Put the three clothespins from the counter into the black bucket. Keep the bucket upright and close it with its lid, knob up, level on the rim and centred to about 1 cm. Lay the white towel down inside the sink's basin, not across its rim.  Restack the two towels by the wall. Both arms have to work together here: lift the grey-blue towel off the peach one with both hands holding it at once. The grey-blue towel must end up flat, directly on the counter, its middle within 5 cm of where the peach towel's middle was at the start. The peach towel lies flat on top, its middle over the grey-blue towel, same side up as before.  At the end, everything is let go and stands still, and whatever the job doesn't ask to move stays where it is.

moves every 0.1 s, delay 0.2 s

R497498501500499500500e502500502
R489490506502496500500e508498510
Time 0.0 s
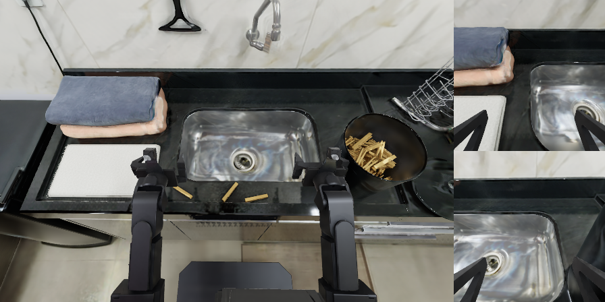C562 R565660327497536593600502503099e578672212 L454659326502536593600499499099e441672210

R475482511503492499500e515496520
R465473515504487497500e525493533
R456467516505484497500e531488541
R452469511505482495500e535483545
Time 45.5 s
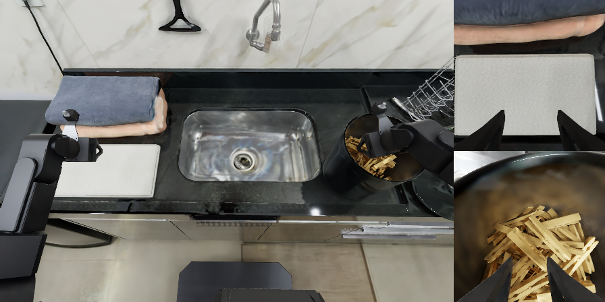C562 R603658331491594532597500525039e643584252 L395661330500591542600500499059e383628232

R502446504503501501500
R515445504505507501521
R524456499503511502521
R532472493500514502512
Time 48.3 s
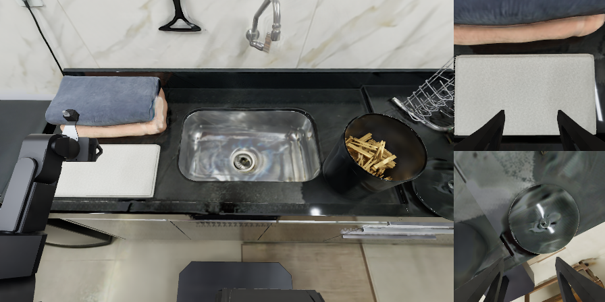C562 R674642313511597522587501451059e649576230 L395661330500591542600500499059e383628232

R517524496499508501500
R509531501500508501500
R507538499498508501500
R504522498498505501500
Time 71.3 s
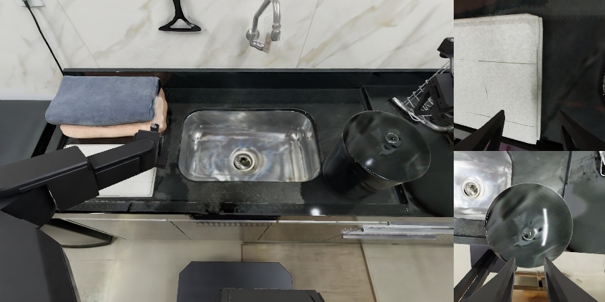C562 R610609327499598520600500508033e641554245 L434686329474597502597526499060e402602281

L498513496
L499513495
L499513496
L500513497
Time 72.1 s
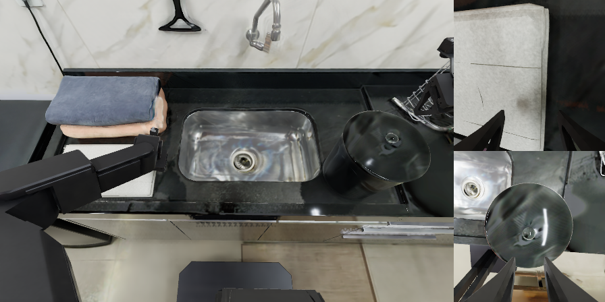C562 R610609327499598520600500508033e641554245 L432691328474596502596526499060e402605280

L500514496
L500514496
L500512497
L500511496
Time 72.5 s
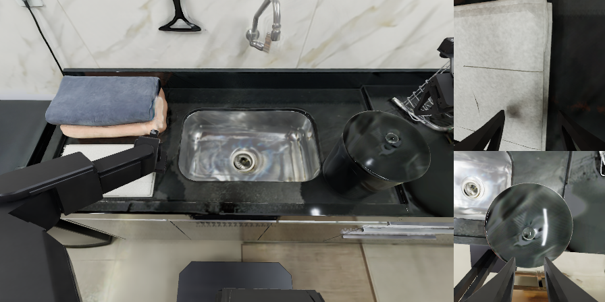C562 R610609327499598520600500508033e641554245 L431694328474596502596526499060e403607280

L500509497499498499460
L501508496498498499460
L500500500500500500460
L500500500500500500473
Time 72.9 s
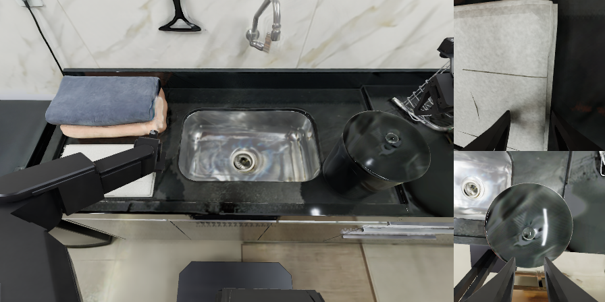C562 R610609327499598520600500508033e641554245 L431695329474596502596526500037e403607280

L498502498499499500488
L497503497499499500492
L497504496499499500492
L498498496499499500492
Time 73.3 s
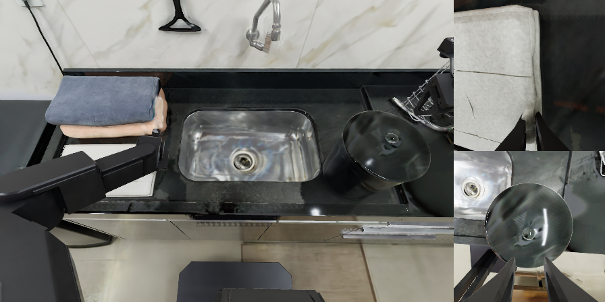C562 R610609327499598520600500508033e641554245 L433694329475597503597525498009e404607281

L499491496500499499492
L502475495501500498492
L506461497503500497492
L512448502506501495492
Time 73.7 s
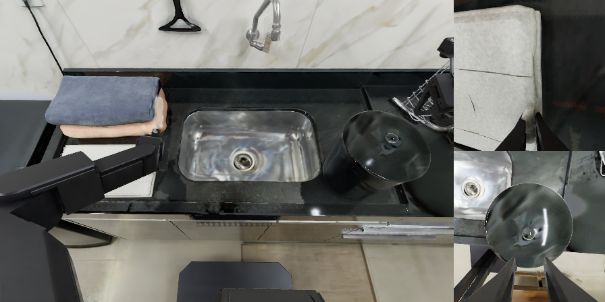C562 R610609327499598520600500508033e641554245 L433692328475597502597525499009e403606280

L519443502507502494492
L526440504509503494492
L529439508511504494492
L531440508511504493492
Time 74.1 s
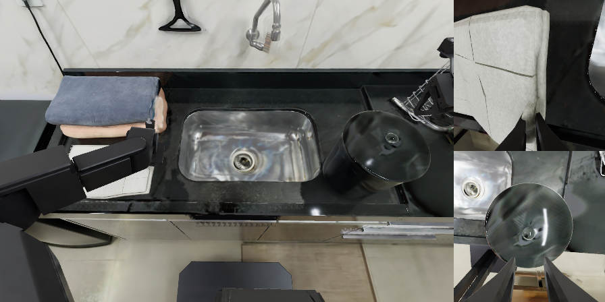C562 R610609327499598520600500508033e641554245 L436674327479597508598521501009e398597278

L529440508511503494492
L528439508512502494492
L529439509512502494492
L531441511512503494492e507469507
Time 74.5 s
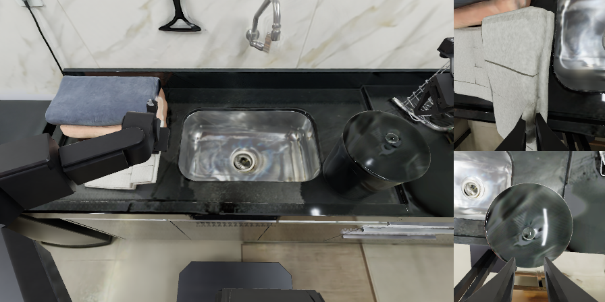C562 R610609327499598520600500508033e641554245 L445655328485597518599516500009e396589278

L533442514512504494492e511467510
L534449519511505496492
L532458523510503496492
L532464529509502495492
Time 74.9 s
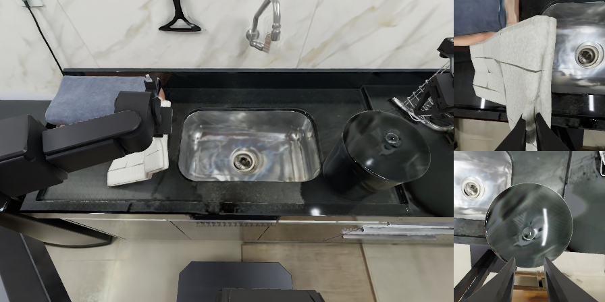C562 R610609327499598520600500508033e641554245 L455633332492594532600508502009e399577281

L529463535509500495492
L524470536508498495492e522486514
L523476533507499495492e521488513
L513482522505499497492
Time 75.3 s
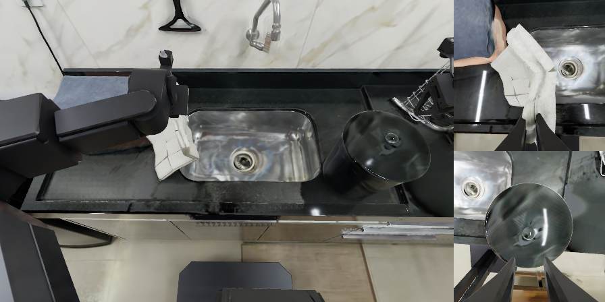C562 R610609327499598520600500508033e641554245 L467622341497591542600504498009e406573286

L511494519503498498492
L512502517502498498492
L513504515
L510508510
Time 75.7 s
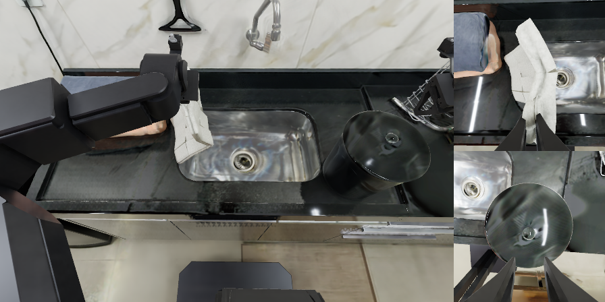C562 R610609327499598520600500508033e641554245 L473618348499589546600502499009e412571290

L506511508499499498492
L505510507
L505507507
L504508506
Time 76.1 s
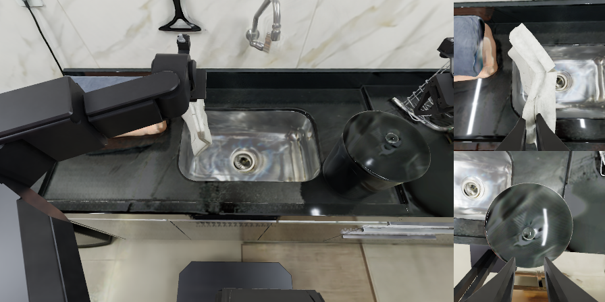C562 R610609327499598520600500508033e641554245 L476621351499589547600502498009e415572292

L503508505
L504508504498498498492
L504508505
L504507505
